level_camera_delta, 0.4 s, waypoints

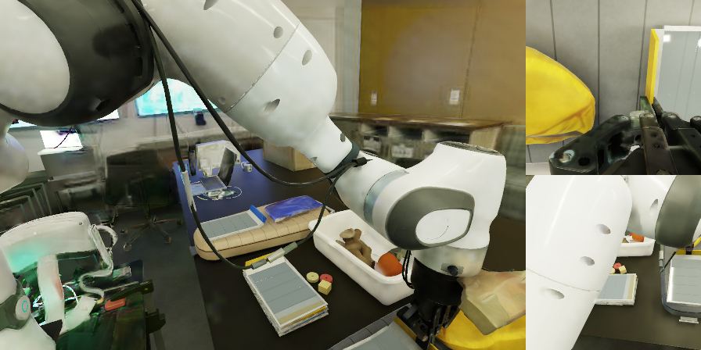R 254 428 345, -3 100 3, -93 -2 -36, 3. Camera 546, -2 29 96, 100 7 0

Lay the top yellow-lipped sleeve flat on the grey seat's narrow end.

R512516498496501497497
